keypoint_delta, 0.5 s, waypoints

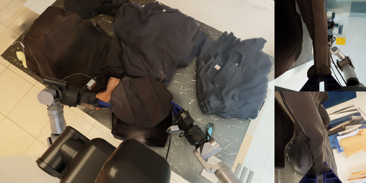R 181 850 212, -58 8 81, 23 -94 26, 10. L -126 772 179, 96 24 -12, 25 -97 3, 9. Camera 981, 0 95 31, 100 0 0

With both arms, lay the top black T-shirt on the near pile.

R497530467513514505499530498 L482607466498509499502491498
